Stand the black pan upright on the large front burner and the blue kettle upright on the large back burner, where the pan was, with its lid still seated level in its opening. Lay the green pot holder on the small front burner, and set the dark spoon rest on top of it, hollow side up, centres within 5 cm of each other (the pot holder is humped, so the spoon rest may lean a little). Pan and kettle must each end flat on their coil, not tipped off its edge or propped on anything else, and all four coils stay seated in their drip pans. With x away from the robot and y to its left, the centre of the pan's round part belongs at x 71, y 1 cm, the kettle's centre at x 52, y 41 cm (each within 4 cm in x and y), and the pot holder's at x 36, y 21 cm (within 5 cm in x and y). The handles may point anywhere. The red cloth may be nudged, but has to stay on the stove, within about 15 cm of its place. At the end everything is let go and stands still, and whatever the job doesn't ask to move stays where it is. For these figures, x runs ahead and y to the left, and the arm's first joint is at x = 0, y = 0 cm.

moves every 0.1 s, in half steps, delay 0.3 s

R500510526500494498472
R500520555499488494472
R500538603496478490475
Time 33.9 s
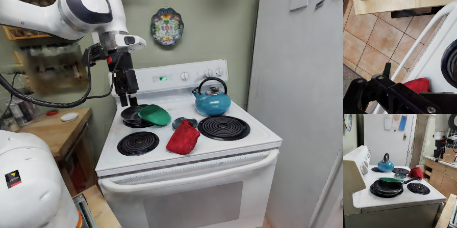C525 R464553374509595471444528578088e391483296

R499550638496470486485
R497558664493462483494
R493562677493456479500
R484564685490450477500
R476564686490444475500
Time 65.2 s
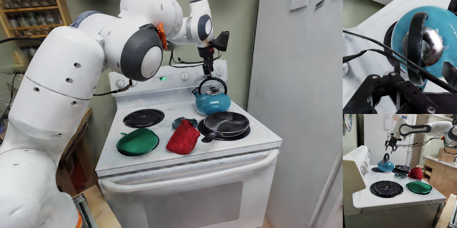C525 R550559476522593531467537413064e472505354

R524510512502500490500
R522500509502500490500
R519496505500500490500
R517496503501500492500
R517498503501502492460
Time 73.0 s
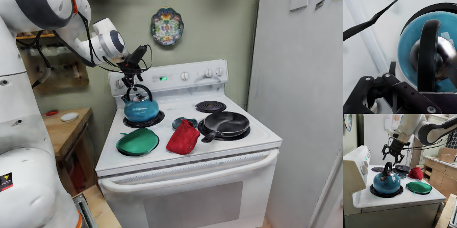C525 R451561478526591533468541415076e428479339

R584556380510558496460
R596586376514560496467
R596602378516558496476
R595606380515556494485
R591606385515556492494
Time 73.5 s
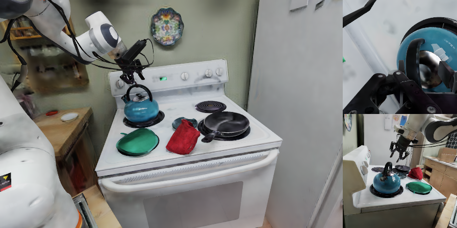C525 R460560464536588530447546429045e418477331

R590608391515556492500
R580604403515554492500
R572600414515552494500
R553580437513542494500
R538560458512532496500
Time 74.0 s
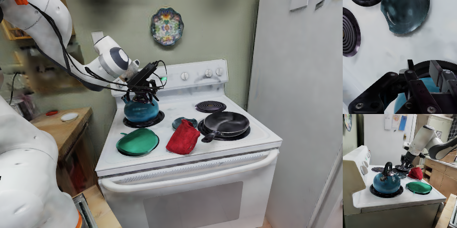C525 R479581443549584522427553457029e413477328

R520534483508518499500
R506516501506508501500
R500504512
R496500515
R496500515
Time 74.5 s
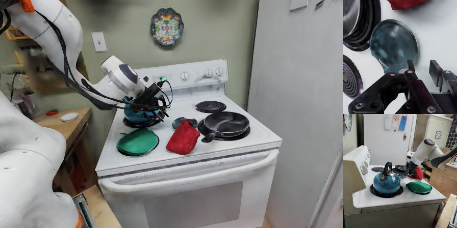C525 R487593432555582515422557476029e414477331

R498500514
R500498512
R502498510
R502496510
R501498508
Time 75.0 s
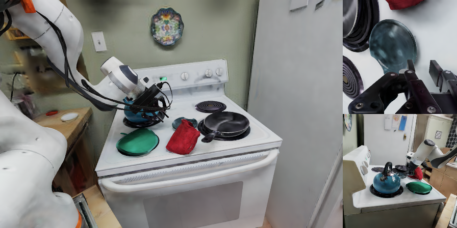C525 R486593432555582516421557477029e414477332

R501498504
hold
hold
hold
hold
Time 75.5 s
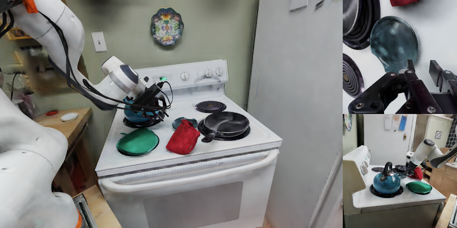C525 R486593434555582517421557477029e415477332

R510520500
R521538503
R531556507
R536568511
R535566517501504506500
R532560521501504508500
R520546521501504508500
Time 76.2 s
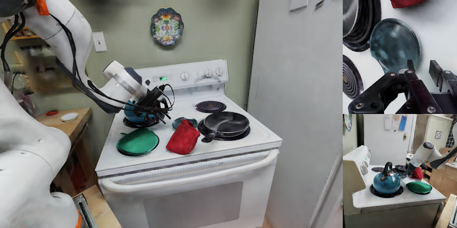C525 R490598433557580517423560476029e424478334

R513534518501502506500
R506520511
R503510506
R500504502
hold
